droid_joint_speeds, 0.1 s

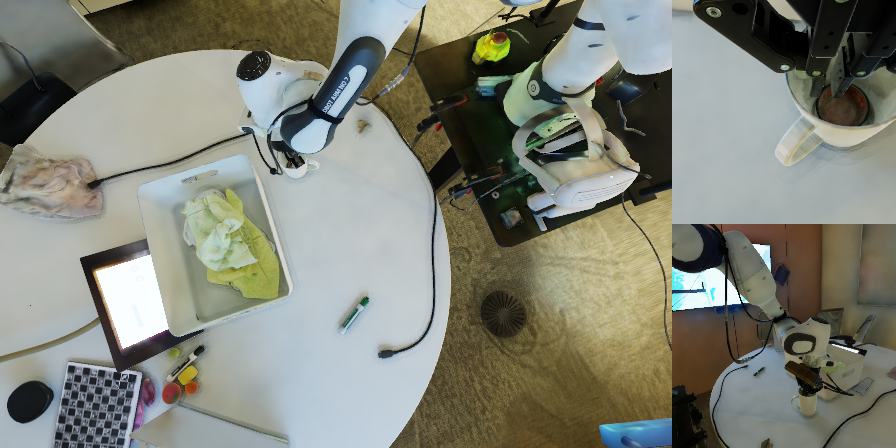R joints -15 49 6 -99 9 143 -33, 632 -73 82, -5 18 -98, 26 -95 -19, 13. Camera 631 281 949, -6 -18 -98, -95 32 0

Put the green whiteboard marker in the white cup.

[0.01, 0.00, -0.01, 0.00, 0.01, 0.00, -0.01, 0.85]
